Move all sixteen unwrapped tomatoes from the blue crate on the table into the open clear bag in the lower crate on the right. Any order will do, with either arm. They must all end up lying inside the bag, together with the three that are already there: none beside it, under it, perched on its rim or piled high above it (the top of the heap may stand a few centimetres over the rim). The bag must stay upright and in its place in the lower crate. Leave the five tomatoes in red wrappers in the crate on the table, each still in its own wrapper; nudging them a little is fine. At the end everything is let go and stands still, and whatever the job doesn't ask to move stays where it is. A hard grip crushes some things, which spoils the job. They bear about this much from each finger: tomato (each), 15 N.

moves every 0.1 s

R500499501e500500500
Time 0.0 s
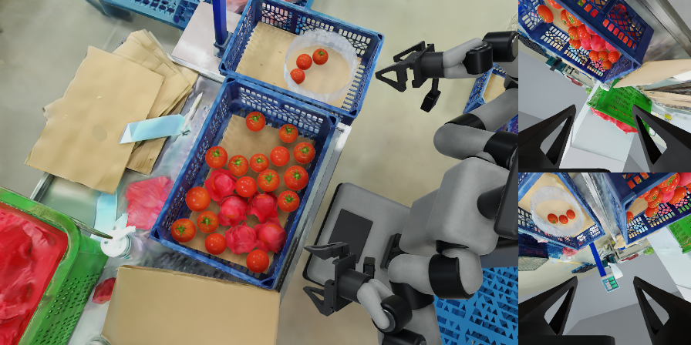C576 R579725371429563531437463432089e678750368 L527724252428563530499543410089e602752186

R500499504499501501500e499501500
R500496508497502502500e498502501
R499492512494503504500e497503502
R500488517493504505500e495504503
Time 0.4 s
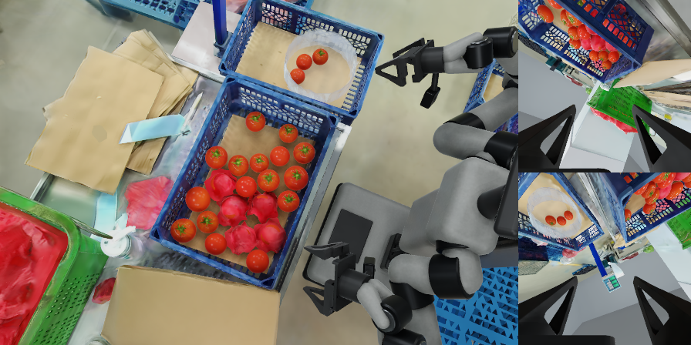C576 R578723373428563528437457435089e677751368 L527724252428563530499543410089e602752186

R500487521492505506500e494505503
R500485525490506507500e493506504
R500484529488507508500e491507504
R500484532487507509500e489508505
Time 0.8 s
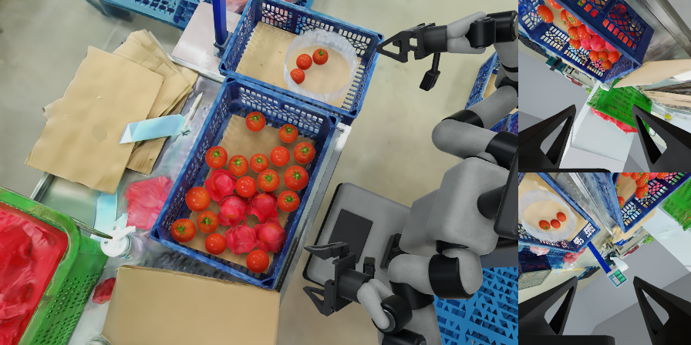C576 R577717383423560524438441448089e674753370 L527724252428563530499543410089e602752186

R500484535486507510500e488508506
R500484537484507510500e486508507
R499485538482506510500e484508508
R498488539481506510500e482507508
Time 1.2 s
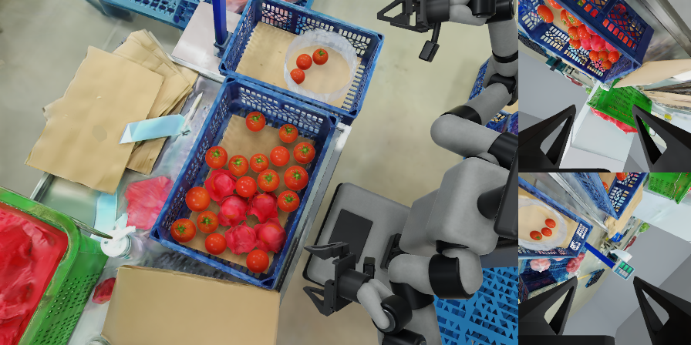C576 R576712397418554516444423470089e668756373 L527724252428563530499543410089e602752186

R496491540480506510500e480507509
R492494539479504509500e477507509
R488496537478503508500e474505510
R484499535477502507500e472504510
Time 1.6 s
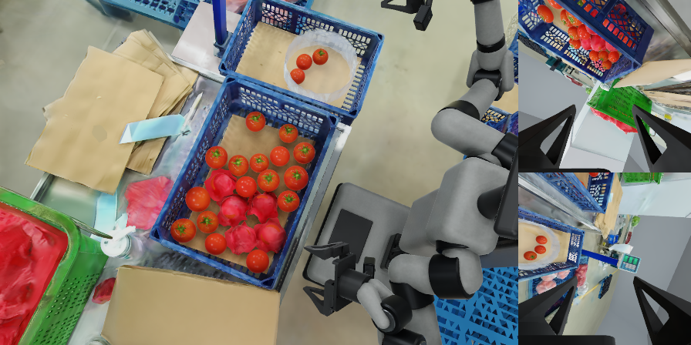C576 R571710412412548504452412498089e658758377 L527724252428563530499543410089e602752186

R478502531477501507500e470502510
R472506527476499505500e468501510
R465507521476497504500e466498510
R459507514477496502500e464495509
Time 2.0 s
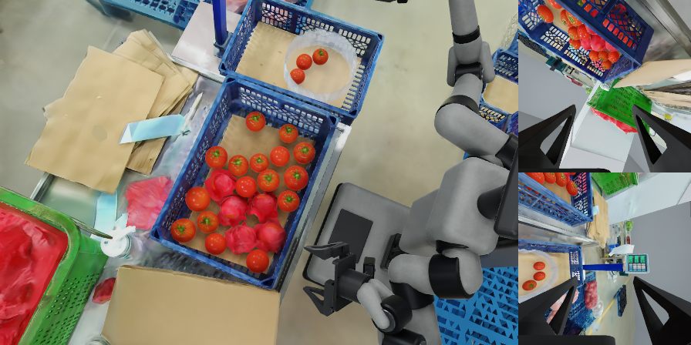C576 R558714422410541486456414528089e645758381 L527724252428563530499543410089e602752186

R453508505478494500500e463492508
R448508496479492497500e462489507
R443508487480491495500e461486506
R441507477482491494500e460483504
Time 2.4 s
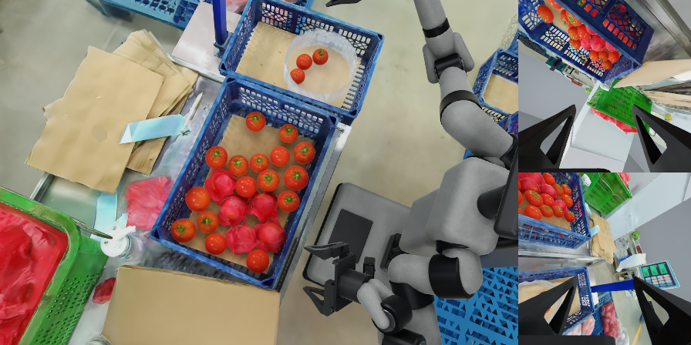C576 R536719419415539464447429547089e630753384 L527724252428563530499543410089e602752186

R440506468484490492500e461481502
R441506459486489489500e461477500
R443506451489488487500e461474498
R448505445493488486500e463471496
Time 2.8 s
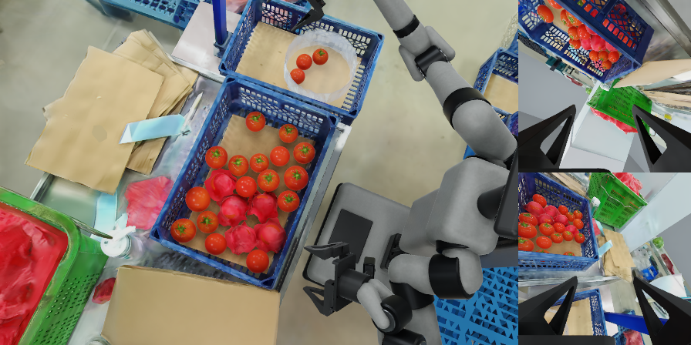C576 R512724402430544444429450549089e615744384 L527724252428563530499543410089e602752186

R453506441496488485500e465469494
R459507439498489484500e467468491
R466509440501491483500e469467489
R473512441504492482500e472466487
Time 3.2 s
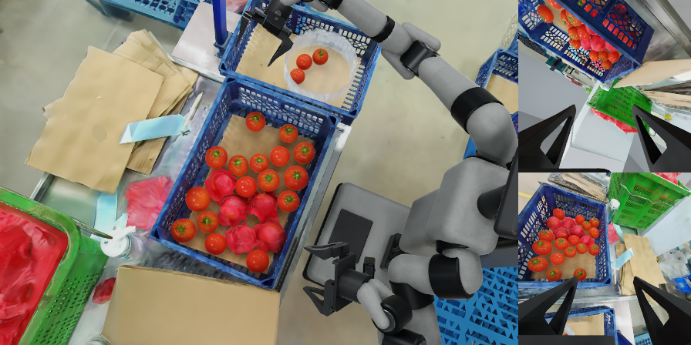C576 R497730377451558435413470539089e603731380 L527724252428563530499543410089e602752186

R480513445507493482500e475465485
R486514451509494483500e477465484
R491514458511496484500e480466482
R496515466513498484500e483467481
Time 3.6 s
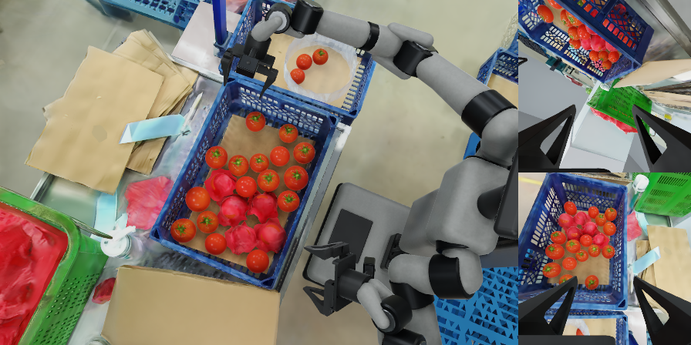C576 R492737359472576441405489530089e595718374 L527724252428563530499543410089e602752186

R499515474515499485500e485468480
R502513482516500486500e488470480
R504511489517502488500e490472480
R506508495517503490500e493473481
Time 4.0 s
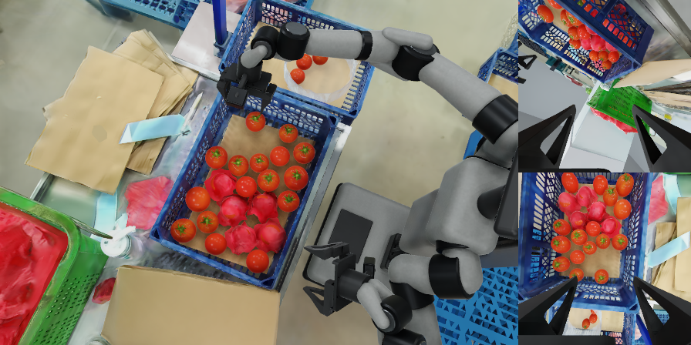C576 R493744352489591460405502531089e590707366 L527724252428563530499543410089e602752186

R506505502517504491500e495475481
R506502507517504492500e496478482
R506500509516504494500e497480483
R507498510514504495500e498482484
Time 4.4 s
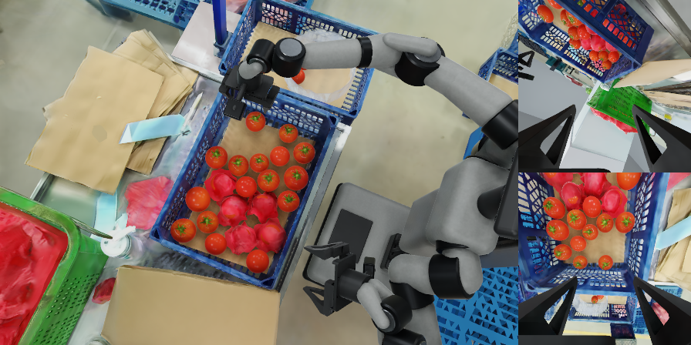C576 R496746355497598482407504537089e588698359 L527724252428563530499543410089e602752186

R506496512513505496500e499484486
R505494512512505497500e499487488
R504494510510503498500e499490489
R503495508508502498500e500492491
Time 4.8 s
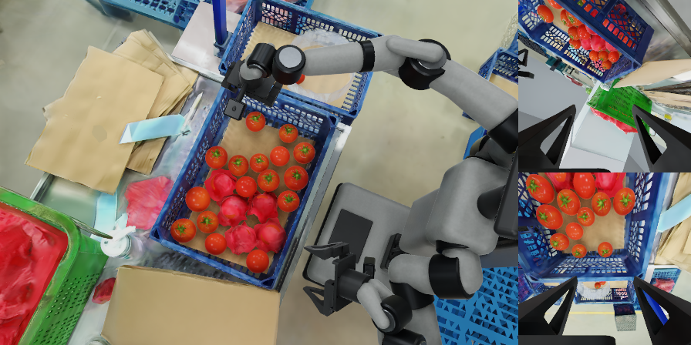C576 R498744360500600497410501543089e588693355 L527724252428563530499543410089e602752186

R503497507506502499500e499495494
R502499503504502499500e500497496
Re499499498
hold
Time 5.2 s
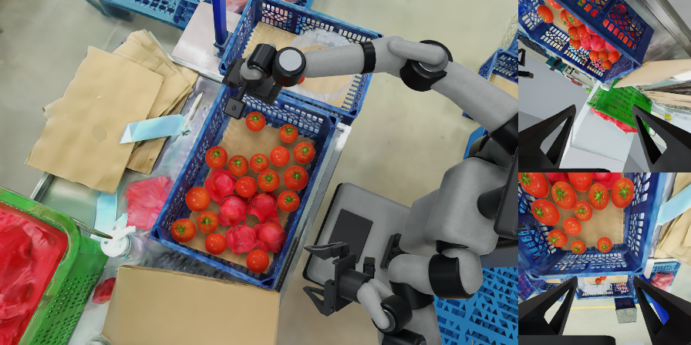C576 R499743361501600502411500545089e589692353 L527724252428563530499543410089e602752186

hold
hold
hold
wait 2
R500491501500499500495
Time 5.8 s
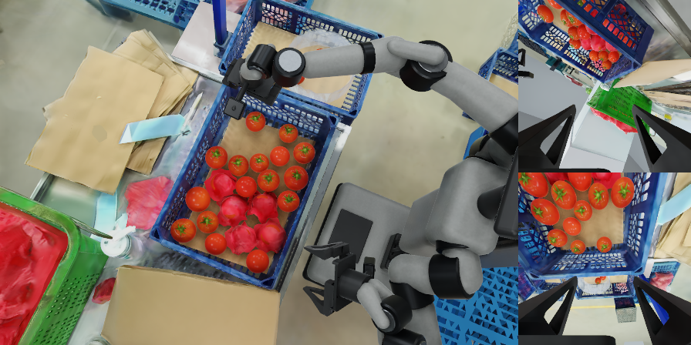C576 R499743361501600502411500545089e589691353 L527724252428563530499543410089e602752186

R500481502501499501495
R501480513501498502495
R501482521501497504495
R503500527502498504495e509493504
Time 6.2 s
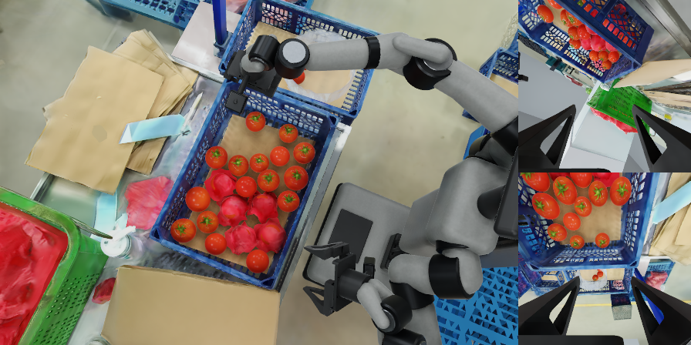C576 R499738365499600504409497541080e590690353 L527724252428563530499543410089e602752186

R503512528502499504495e509496506
R500528508502498503495
R497539491502497504495
R498555479501499500500
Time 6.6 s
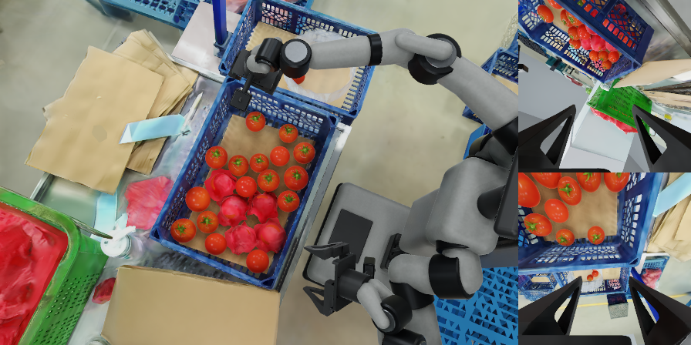C576 R499749369494599508409491540074e592691356 L527724252428563530499543410089e602752186

R500564474499501497500
R500562479497503496500
R501559484496503496500
R500545492497502497500
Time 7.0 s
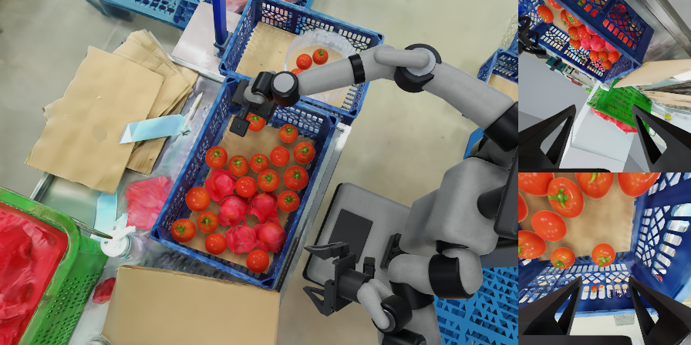C576 R499772361500600505410497543074e587700356 L527724252428563530499543410089e602752186

R501533499498501498500
R500516501
R498504500
R497499499
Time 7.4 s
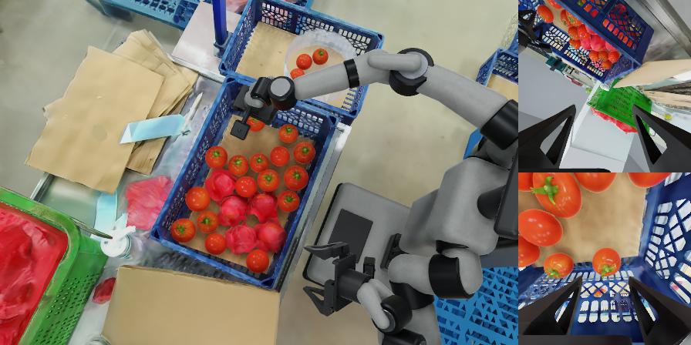C576 R500779362502600504410500545074e585704357 L527724252428563530499543410089e602752186

R497499499
R498499499
R498499499
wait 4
R500508500
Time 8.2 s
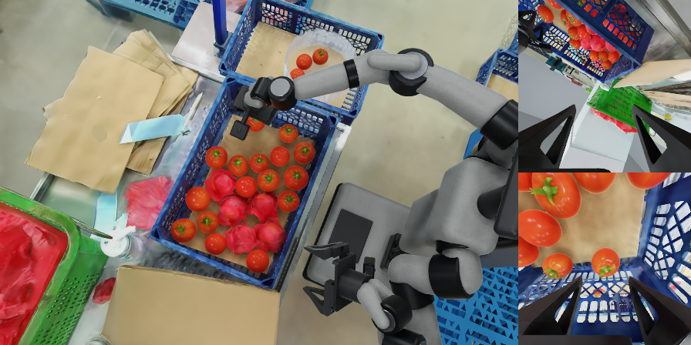C576 R500779362501600504410499544074e585705356 L527724252428563530499543410089e602752186

R499517500
R499523500
R500526500
R500522500
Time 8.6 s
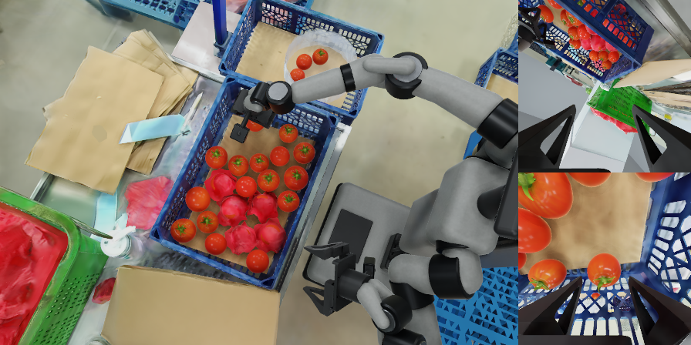C576 R499786362501600504410499544074e584709356 L527724252428563530499543410089e602752186

R500519500
R500518499
R500517500
R500511500
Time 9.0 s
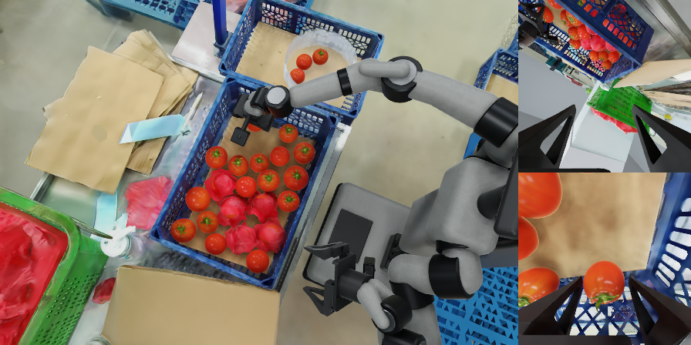C576 R499793362501600504410499544074e583712356 L527724252428563530499543410089e602752186

R500504500
hold
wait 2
R500500500499500500495
R500500500499500500495
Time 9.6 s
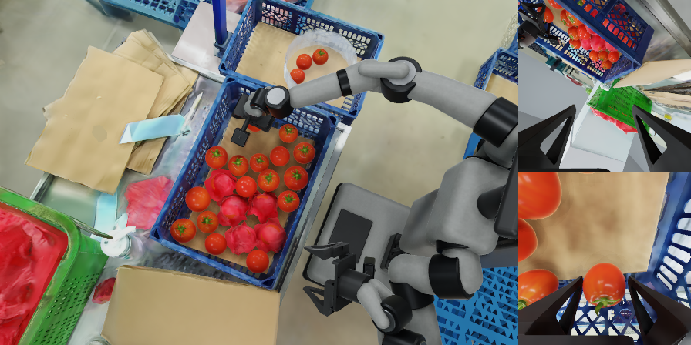C576 R499793362501600504410499543070e583713356 L527724252428563530499543410089e602752186

R500500501499501500495
R501501501500501500495
R501501500500501500495
R501501500500500500495
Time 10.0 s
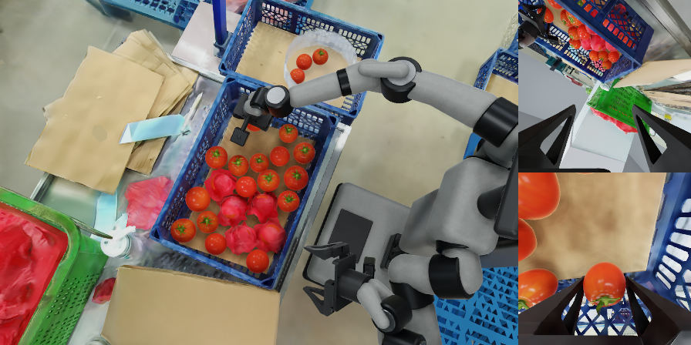C576 R499793362501600504410499544063e583713356 L527724252428563530499543410089e602752186

R501500501500500500495
R500500500500500500495
R500500500500500500495
R500500499500500500495
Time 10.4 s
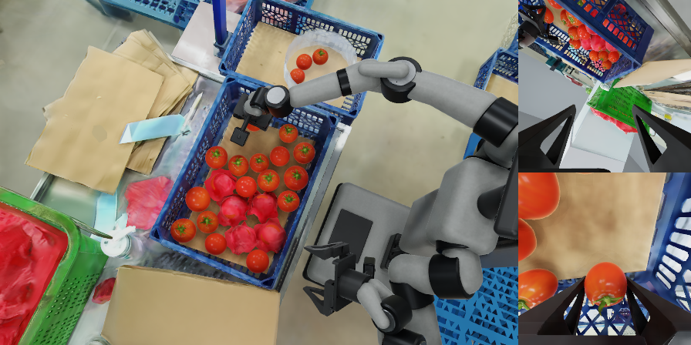C576 R499793362501600504410499544060e583712356 L527724252428563530499543410089e602752186

R500500500500500500495
R500489500501500500508
R500478499
R500457499504500500500
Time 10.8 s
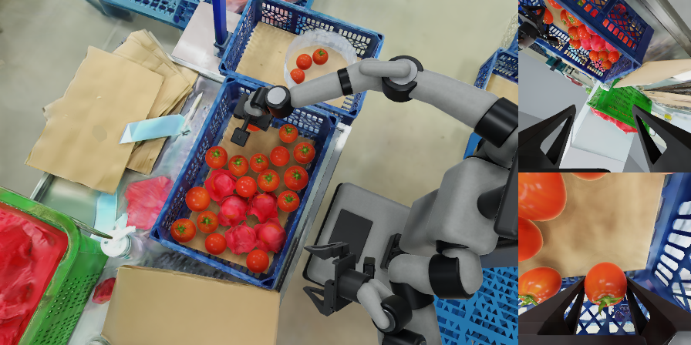C576 R499789361501600505410499544060e584710356 L527724252428563530499543410089e602752186

R500440501506500500500
R501430503508500501500
R505429504510501501500
R509444508509501501500
